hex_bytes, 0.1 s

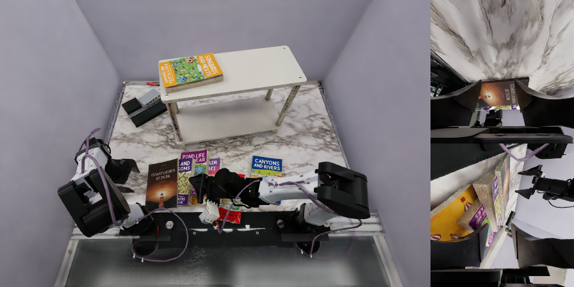R -68 752 245, -85 52 7, -52 -85 1, 58. L -338 808 275, 4 100 0, 8 -1 100, 79. Camera 851, 0 87 49, 100 0 0

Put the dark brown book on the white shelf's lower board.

7FC8037FE7F97F380758E7FF8007FB809805806148
